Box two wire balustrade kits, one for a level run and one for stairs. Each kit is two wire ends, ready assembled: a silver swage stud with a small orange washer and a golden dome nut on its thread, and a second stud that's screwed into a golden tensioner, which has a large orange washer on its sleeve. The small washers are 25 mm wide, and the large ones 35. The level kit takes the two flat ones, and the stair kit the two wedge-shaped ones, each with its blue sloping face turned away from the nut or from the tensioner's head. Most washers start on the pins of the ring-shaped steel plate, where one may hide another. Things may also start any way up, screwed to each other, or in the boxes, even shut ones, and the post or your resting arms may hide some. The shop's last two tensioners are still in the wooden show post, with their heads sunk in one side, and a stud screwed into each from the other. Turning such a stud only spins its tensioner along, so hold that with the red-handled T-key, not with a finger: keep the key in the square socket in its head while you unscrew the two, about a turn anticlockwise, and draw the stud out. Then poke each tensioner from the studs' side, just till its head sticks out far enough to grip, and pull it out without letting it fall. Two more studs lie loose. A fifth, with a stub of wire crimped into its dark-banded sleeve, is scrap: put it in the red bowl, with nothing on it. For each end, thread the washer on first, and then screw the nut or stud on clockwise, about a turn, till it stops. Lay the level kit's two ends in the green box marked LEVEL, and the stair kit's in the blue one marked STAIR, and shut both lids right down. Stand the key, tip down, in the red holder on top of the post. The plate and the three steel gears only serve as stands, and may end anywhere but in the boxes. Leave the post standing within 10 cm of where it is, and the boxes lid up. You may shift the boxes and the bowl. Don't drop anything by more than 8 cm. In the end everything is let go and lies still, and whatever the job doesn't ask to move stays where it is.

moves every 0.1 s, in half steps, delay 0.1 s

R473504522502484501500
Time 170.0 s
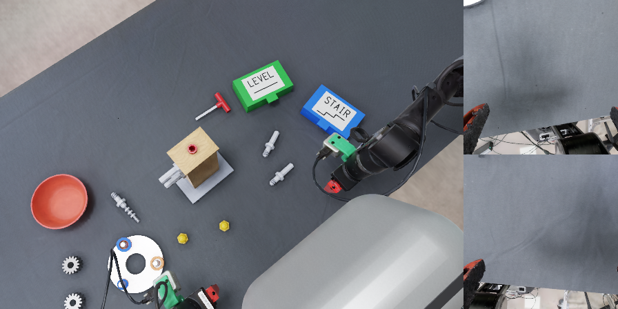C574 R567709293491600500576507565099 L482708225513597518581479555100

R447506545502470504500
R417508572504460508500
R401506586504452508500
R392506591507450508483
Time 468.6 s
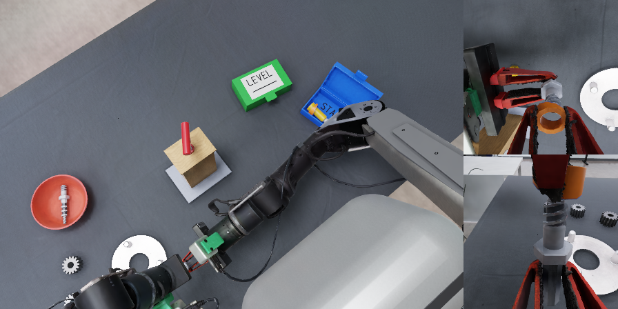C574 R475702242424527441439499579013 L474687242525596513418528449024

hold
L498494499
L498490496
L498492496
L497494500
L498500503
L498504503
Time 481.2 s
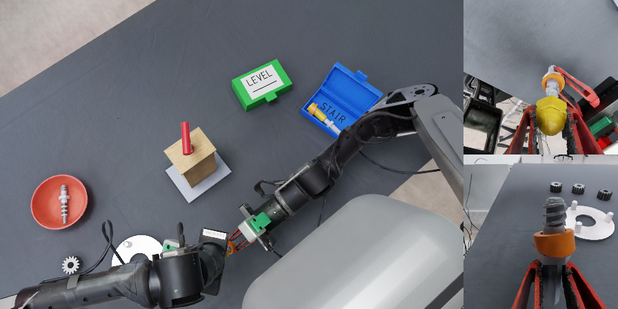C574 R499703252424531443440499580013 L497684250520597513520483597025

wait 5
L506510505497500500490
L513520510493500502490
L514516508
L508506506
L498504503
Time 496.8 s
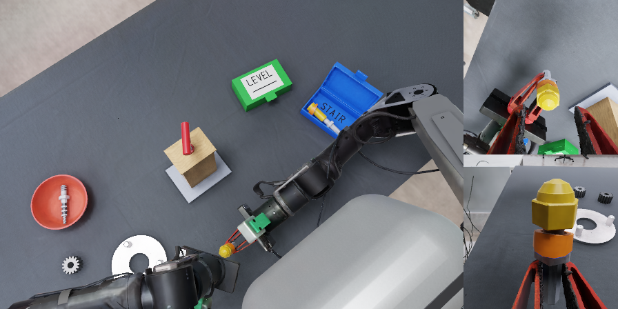C574 R499702252424530442439499579013 L495683248522596516406517529042

L503494510
L503494510
L501496508
L500498507
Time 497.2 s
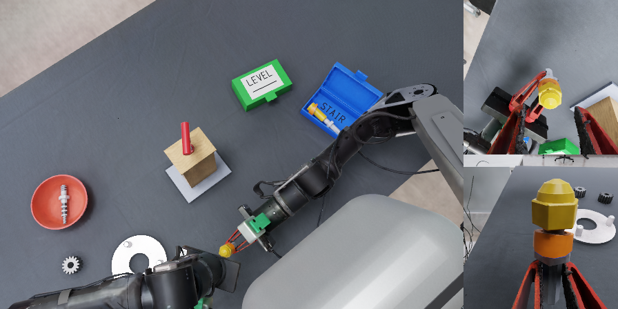C574 R499702252424530442439499579013 L496683248523596516406518528042

hold
hold
hold
R524502528523496503490
R546506555548492507490
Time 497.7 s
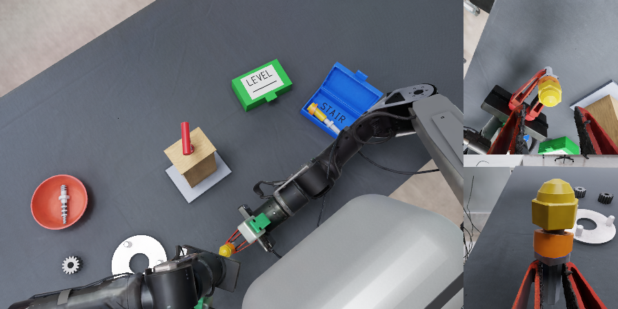C574 R499703252425531442438496579013 L496682249523596517406518529042

R570510596572486505490
R581514621586482503490
R586510634588478500490
R588510635586476496490
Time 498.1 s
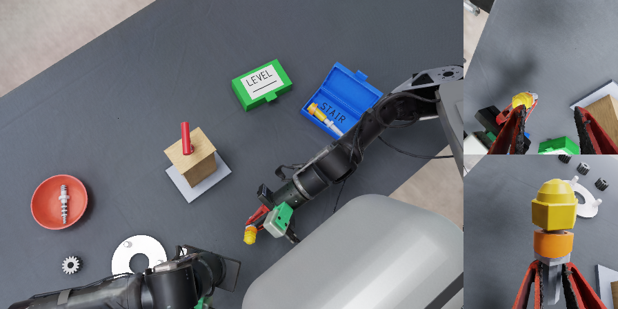C574 R513705267430554454429458557013 L496682249523596517406518529042

R588508635584472489490
R589508631582468485490
R587506630576464480490
R588506628569462475490
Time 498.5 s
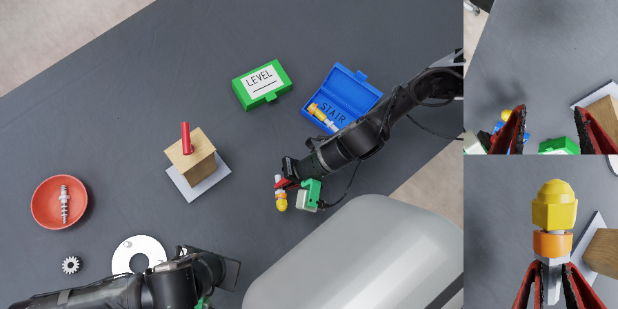C574 R530708290444580478418444506013 L496682249523596517406518529042

R587506630563460468490
R587506630559460462490
R586506631550460458490
R585506629543458454490
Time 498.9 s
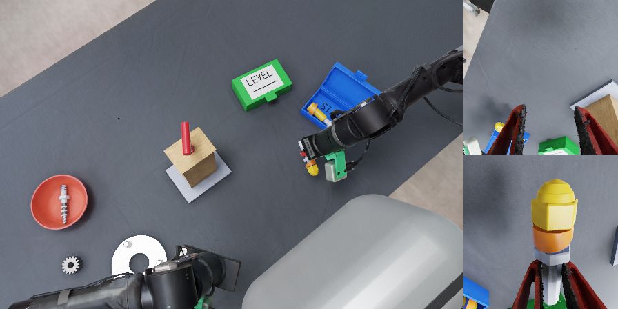C574 R547711313468595501414472457013 L496682249523596517406518529042

R582506623532460449490
R579506617523462444490
R561506595513472454490
R542506570505480464490
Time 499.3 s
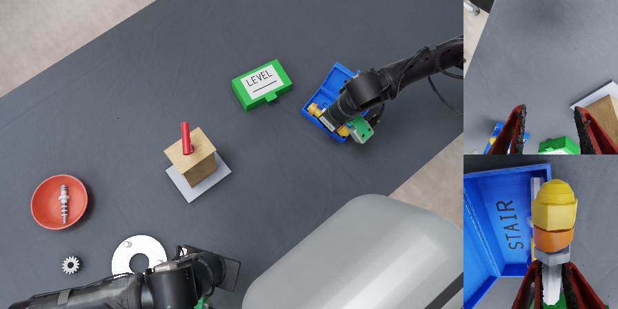C574 R565713335501599516429512430013 L496682249523596517406518529042

R527510544501488476490
R516514528499494484490
R507518513499498492490
R504520508
